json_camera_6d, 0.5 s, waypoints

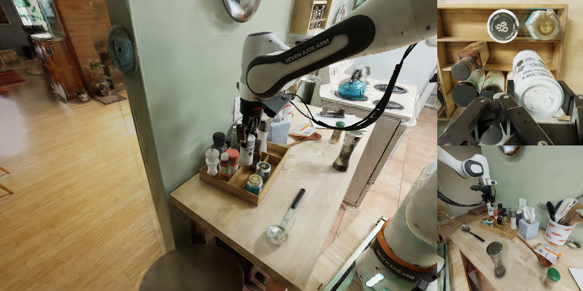R 104 -15 761, -1 82 57, -56 47 -68, 51. Camera 629, 0 -82 -57
{"arm": {"position": [0.104, -0.015, 0.761], "rotation": [0.828, 0.326, -0.455, -0.560, 0.473, -0.680], "gripper": 0.051}}

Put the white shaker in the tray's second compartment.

{"arm": {"position": [0.101, -0.015, 0.765], "rotation": [0.834, 0.318, -0.451, -0.552, 0.471, -0.688], "gripper": 0.011}}
